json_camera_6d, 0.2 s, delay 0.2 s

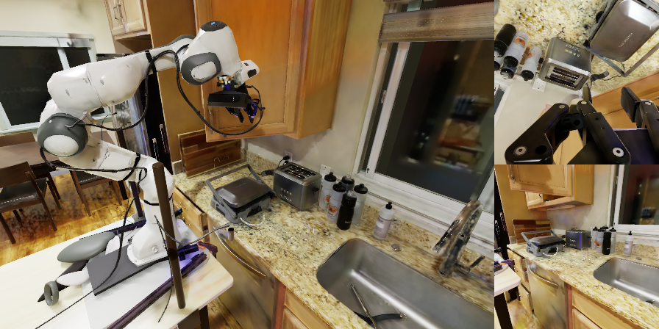R -2 -172 871, 25 57 78, -91 -14 40, 36. Camera 1089, 0 -90 -44
{"arm": {"position": [-0.002, -0.172, 0.871], "rotation": [-0.333, 0.808, -0.486, -0.908, -0.137, 0.395], "gripper": 0.036}}

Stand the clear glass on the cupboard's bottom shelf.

{"arm": {"position": [0.057, -0.133, 0.861], "rotation": [-0.627, 0.722, -0.293, -0.648, -0.274, 0.710], "gripper": 0.036}}
